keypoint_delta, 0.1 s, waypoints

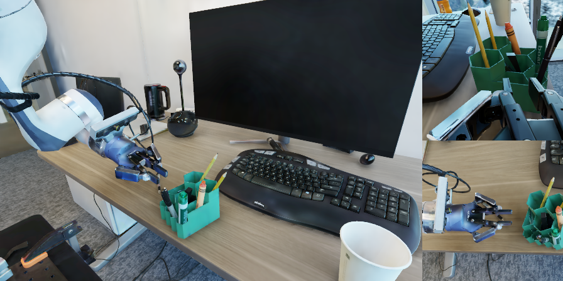R -144 298 498, 81 32 -49, -54 12 -83, 27. Camera 388, -2 38 92, 100 4 0

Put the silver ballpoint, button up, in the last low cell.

R508445541462560483453562502
